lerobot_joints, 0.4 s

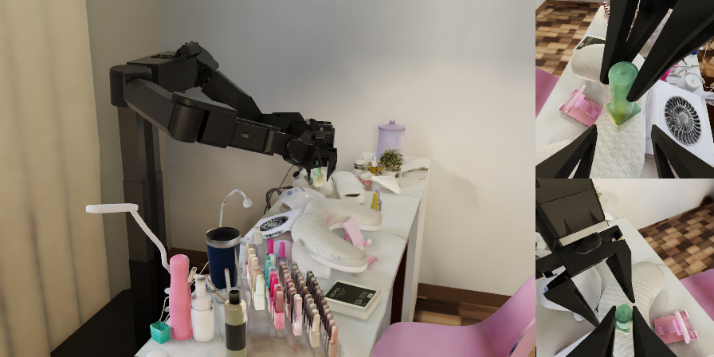R joints -87 39 107 -84 -83 16 12, 543 -75 273, 38 75 -53, 89 -45 1, 15. L joints 50 -9 -37 61 46 -52 -52, 540 -46 220, 15 -80 -58, -98 -18 0, 52. Camera 989 -1729 848, -32 88 -34, 94 34 0
{"right_j1.pos": -86.6, "right_j2.pos": 38.7, "right_j3.pos": 106.9, "right_j4.pos": -84.2, "right_j5.pos": -82.9, "right_j6.pos": 16.0, "right_j7.pos": 12.2, "right_grip.pos": 15, "left_j1.pos": 50.3, "left_j2.pos": -9.2, "left_j3.pos": -37.1, "left_j4.pos": 60.7, "left_j5.pos": 46.4, "left_j6.pos": -51.7, "left_j7.pos": -51.9, "left_grip.pos": 52}

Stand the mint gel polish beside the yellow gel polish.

{"right_j1.pos": -86.0, "right_j2.pos": 37.7, "right_j3.pos": 106.2, "right_j4.pos": -84.1, "right_j5.pos": -82.9, "right_j6.pos": 16.0, "right_j7.pos": 12.1, "right_grip.pos": 0, "left_j1.pos": 51.2, "left_j2.pos": -8.4, "left_j3.pos": -37.4, "left_j4.pos": 59.2, "left_j5.pos": 45.6, "left_j6.pos": -51.9, "left_j7.pos": -51.5, "left_grip.pos": 52}
